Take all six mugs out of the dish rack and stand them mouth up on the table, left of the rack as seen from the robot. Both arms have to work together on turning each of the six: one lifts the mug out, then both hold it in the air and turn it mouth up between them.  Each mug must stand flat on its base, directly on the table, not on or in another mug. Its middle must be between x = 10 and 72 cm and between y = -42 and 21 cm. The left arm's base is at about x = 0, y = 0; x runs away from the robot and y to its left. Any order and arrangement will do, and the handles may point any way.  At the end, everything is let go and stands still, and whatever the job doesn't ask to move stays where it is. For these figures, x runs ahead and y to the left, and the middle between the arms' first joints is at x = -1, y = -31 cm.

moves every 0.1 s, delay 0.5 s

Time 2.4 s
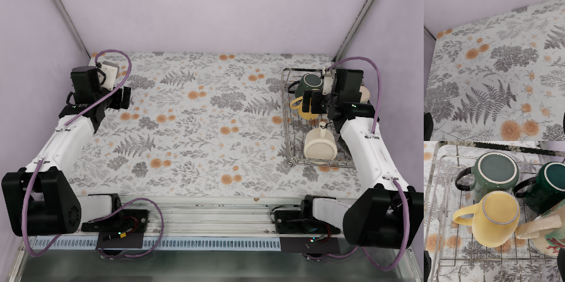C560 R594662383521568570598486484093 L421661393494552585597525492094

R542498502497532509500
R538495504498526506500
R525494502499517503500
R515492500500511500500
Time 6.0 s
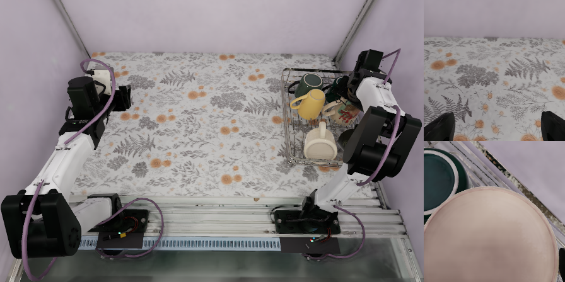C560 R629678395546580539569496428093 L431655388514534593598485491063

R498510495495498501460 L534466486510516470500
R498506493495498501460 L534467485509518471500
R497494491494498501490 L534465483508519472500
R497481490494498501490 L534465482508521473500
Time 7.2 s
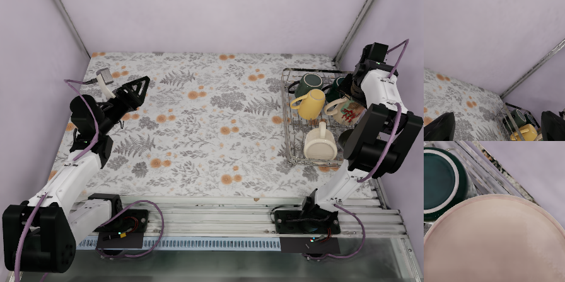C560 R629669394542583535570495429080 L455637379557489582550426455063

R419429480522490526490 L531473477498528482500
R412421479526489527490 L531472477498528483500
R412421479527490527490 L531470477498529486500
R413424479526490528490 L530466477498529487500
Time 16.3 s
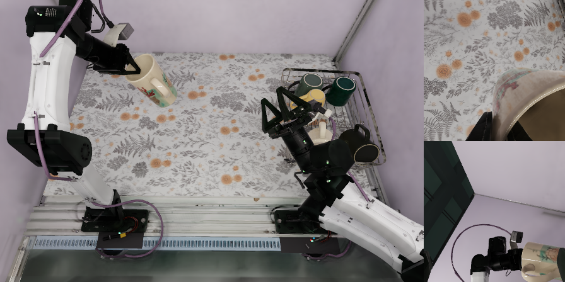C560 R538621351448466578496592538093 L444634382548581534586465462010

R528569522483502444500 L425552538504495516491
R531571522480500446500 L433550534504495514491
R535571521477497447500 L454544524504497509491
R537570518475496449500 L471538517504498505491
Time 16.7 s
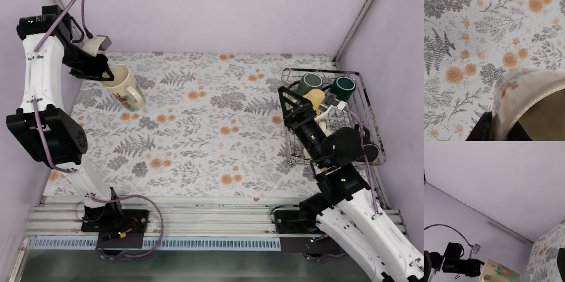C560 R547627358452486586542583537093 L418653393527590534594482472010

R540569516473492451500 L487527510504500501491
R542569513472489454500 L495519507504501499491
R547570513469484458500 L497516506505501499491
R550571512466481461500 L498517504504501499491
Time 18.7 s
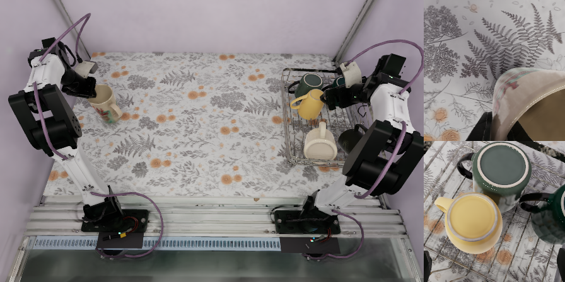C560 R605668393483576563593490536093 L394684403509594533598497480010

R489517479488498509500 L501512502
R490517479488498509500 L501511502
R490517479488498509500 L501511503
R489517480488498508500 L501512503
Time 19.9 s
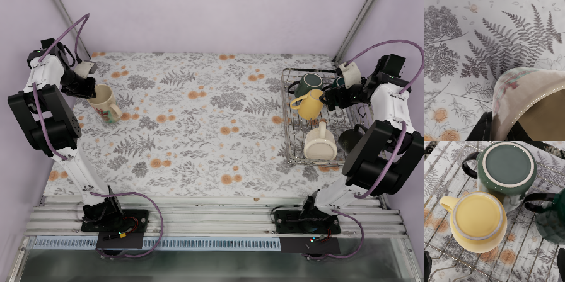C560 R604668393481576562592492538093 L394684403510594534598497480010

R491515482489499507500 L501512503
R490524482485498507500 L501511503501502499537
R488533481482496508500 L501511503501502499537
R487543487481496508500 L502512501500502499532
R488549491481496507500 L503511496498501498500
R485549497484497506500 L505506491496501497500
R482546503488498505500 L506501488494501496500
R481542504491498504500 L507485488494501496500
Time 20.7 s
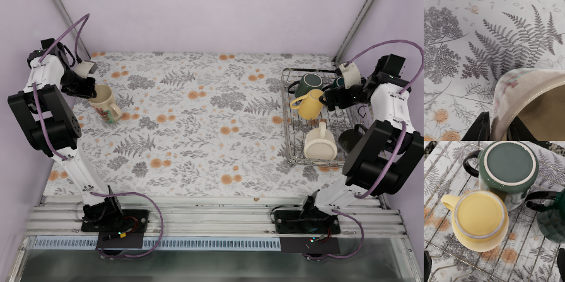C560 R604670392480577560592493538093 L394684404509593536598498480044

R482543501491500503500 L507469489495501495500
R484544495489501504500 L508454498502499495500
R486542492488501504500 L511450502507497493500
R487538490488501504500 L524458499512493488517
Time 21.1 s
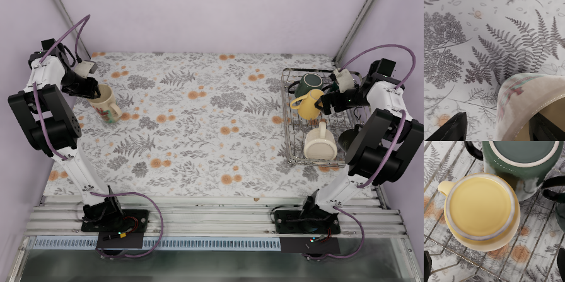C560 R603680395476581553591500542093 L394685404509593536598498480045

R488536487488501504500 L533458496518490484517
R488532484487501504460 L543456489522487481511
R489529481487501504460 L549457487525487479500
R491526480487501504460 L553462488524489477500
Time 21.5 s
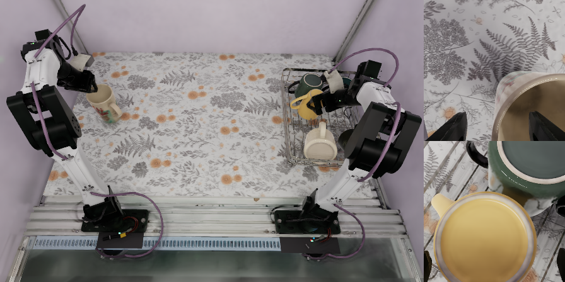C560 R599686399474581553590500544093 L394675405510592538598498480045

R493526479486502503460 L553468488522491475500
R492523477485502503460 L551470489520493472500
R491519475484502504460 L550470488518495470500
R491507473484502504490 L550468488518497469500
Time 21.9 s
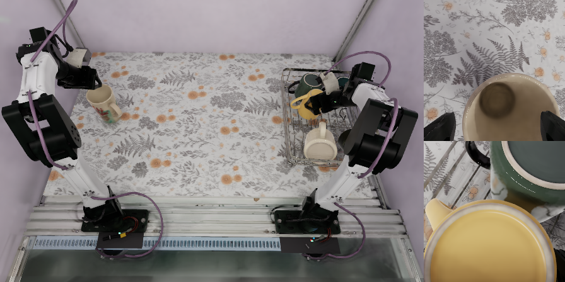C560 R598689401473580553590501544074 L403665400516584552599488490062

R489495472483501504490 L550468487518499469500
R489478472483501505490 L551469485516501469500
R489462475486501505490 L551469484514503468500
R489448481491503505490 L549467484512506468500
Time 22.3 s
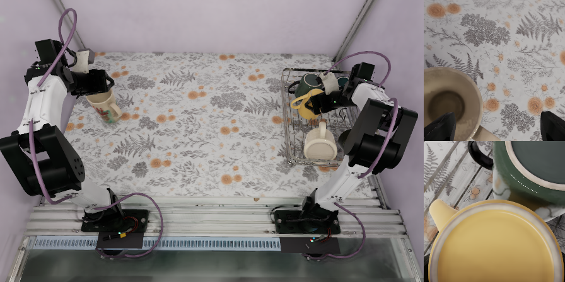C560 R598689401473580553590501544074 L417659394527568568595468495062

R488442484494504504490 L548468484511508468500
R480440480495510506490 L547468483509510468500
R471439478497514507490 L547469482509511468500
R456441470498520511490 L547469480507513469500
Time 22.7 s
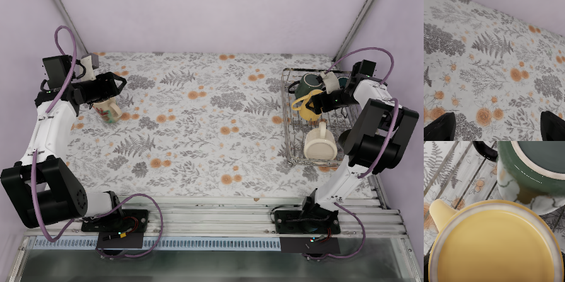C560 R598685398473584547590505543074 L431652389541549577583446490062

R446443465499524514490 L547469478506515470500
R440445461501526517490 L545468477505517472500
R438452457501527521490 L544469477504519473500
R441459459500527525490 L543469476503519474500
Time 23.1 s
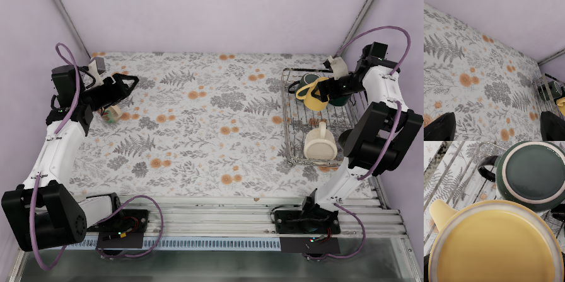C560 R596669399475583550593506538074 L445645384557528577564426480062

R445462464501527527490 L542470475502520474500
R449462469502526530490 L542474475500521476500
R451462472503525532490 L541478475498522477500
R454461475503523534490 L540479475497524480500
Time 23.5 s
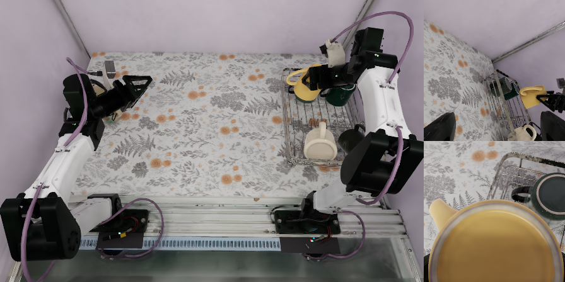C560 R577648391475575561596514522074 L459639378572508569539413470062

R456460478503521535490 L539478474497525481500
R459461481502519536490 L538478475497525483500
R461462483501518537490 L538478475496525484500
R463463484499516538490 L534483480496521487500
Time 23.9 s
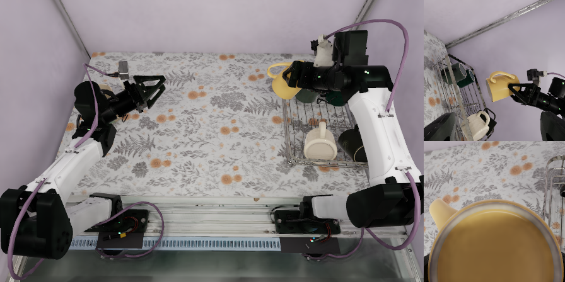C560 R557635380468565569592538507074 L472632372584491553511407465062

R464462485499515538490 L530485486497517490500
R466462486498513538490 L518485492500510492500
R468461487497511538490 L508485495502505495500
R471462488496510537490 L501487497502502496500
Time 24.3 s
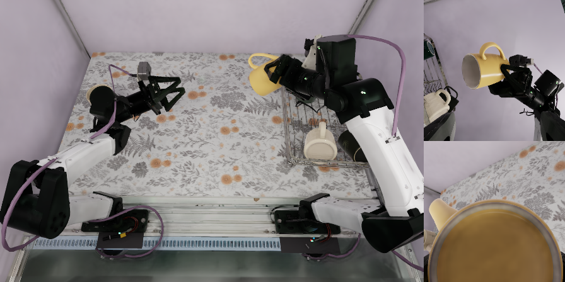C560 R540623372457551574576565500074 L486630366592479532488405471062

R473463488496509536490 L499488498503501497500
R477470489498506528490 L500489499502501498500
R480476490499504521490 L500491500
R491485497500504513490 L500492500
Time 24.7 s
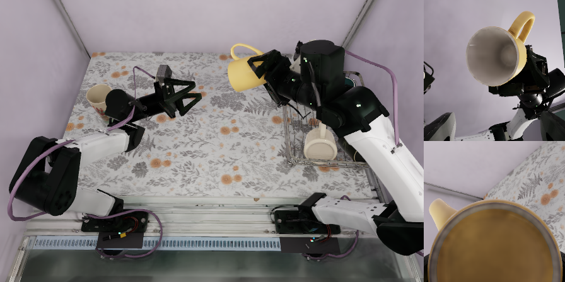C560 R525614365446538575551586493074 L494629362595474519478405479062

R498491502500505508490 L500493500
R502495505500506504490 L500493501
R503497505501505503490 L500493501
R502498505501504502490 L500493501
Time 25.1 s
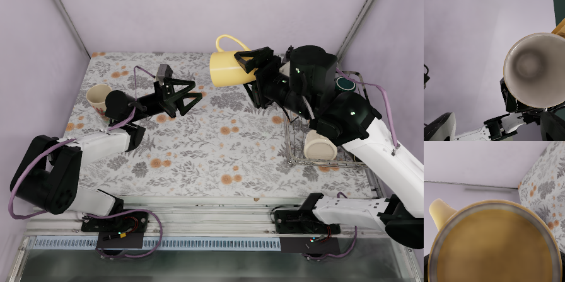C560 R515606359437526574526596489074 L493628362594473518477405478062

R501497504501504502490 L500493501
R501498504501504501490 L500493501
R501498504501504501490 L500494501
R501498504501503501490 L500496501
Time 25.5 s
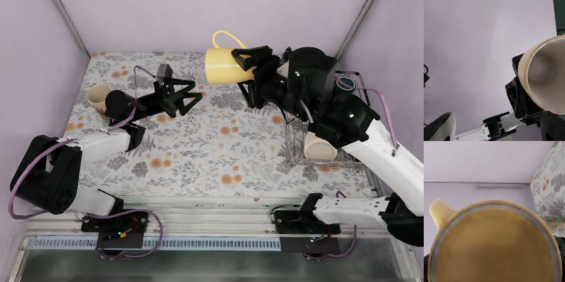C560 R515604358437523574521597488074 L493628362594473518477405478062

R501498504501503501490
R501498504501503501490
R501498504501503501490
R501498504501503501490
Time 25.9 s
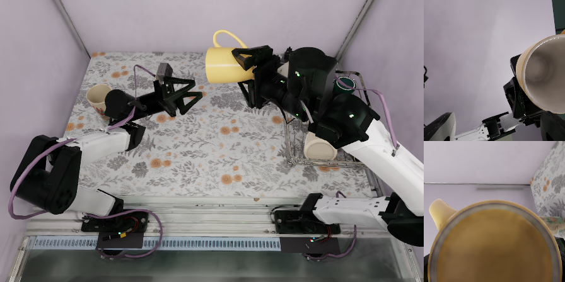C560 R515604359437523575521597488074 L493626362594472518476406477062

R501498504501503501490
R501498504501503501490
R500499503
hold
R499501501
R498502501
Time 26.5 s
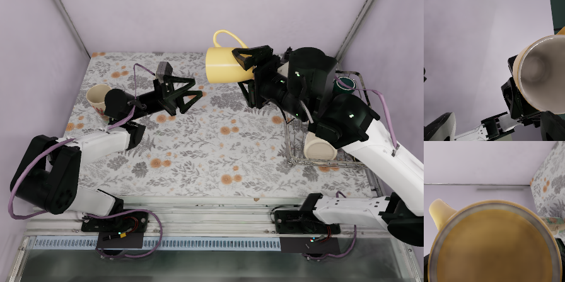C560 R515604359438523575520597488074 L493626362594472518476406477062

R498502501
R498502500
R498502500
R499502500
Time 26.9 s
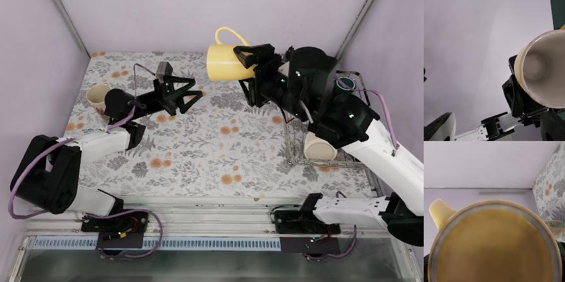C560 R515603359439521577519597488074 L494626362594472518476406477062

R499502500
R499502501
R499502500 L501497503
R499502501 L503494506500499501500
R499502501 L505490509500498501500
R499502500 L506490511499497502500
R499502500 L515488514499496502500
R499502501 L524486517500494502500
R499502500 L536485516500495502500
R499502501 L543488517499495502500
R499502501 L538495514498496502500
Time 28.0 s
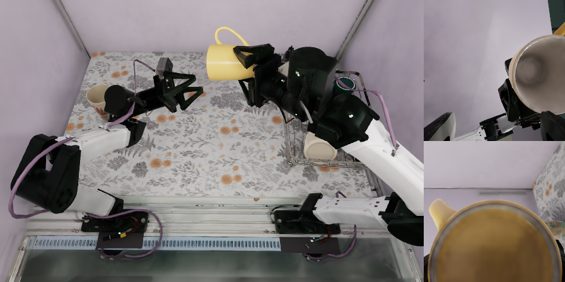C560 R515603359439521577519597488074 L494622364594471517475406476062

R499502501 L531498511499497502500
R499502501 L517502508499497502500
R499502500 L508502505
R498499501501500501490 L504506504500498503460
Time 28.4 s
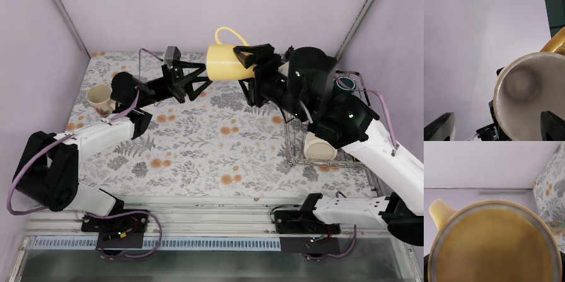C560 R515603359439521577519597488074 L504615366594470516475407473062

R498496501501500503490 L503510504499498504460
R497492500503500509490 L503516503499499511460
R497487499505499516490 L502523503498499517477
R499486494508498526490 L497524499500499527482
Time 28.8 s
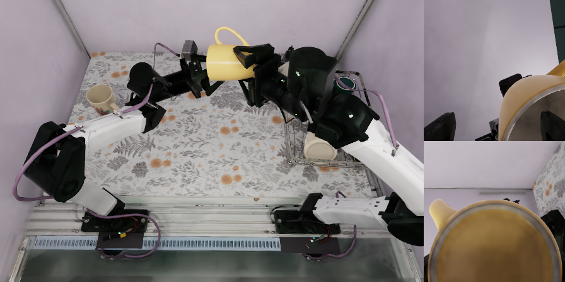C560 R515603359439521577519597488074 L511613367594471517476406475062

R500479488511495536490 L492523493502500534491
R501481486512494541490 L489519489503500540491
R500482485512494543490 L485517487504499542491
R499485486512495543490 L483515484505500543491
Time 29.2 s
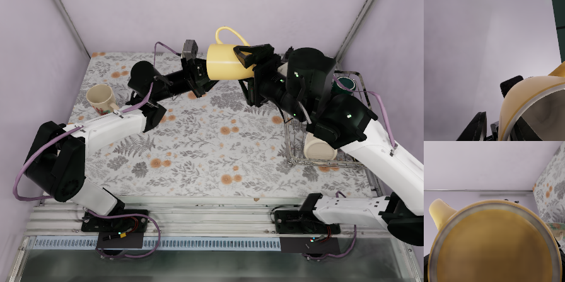C560 R515605361442520579517598487074 L512614369595475518480406474010

R500487486511495543490 L480513483506499545491
R501489486511495544490 L479510482506499546491
R504492487510496543490 L480508484506498546491
R502500489508496538490 L482506485506498542491
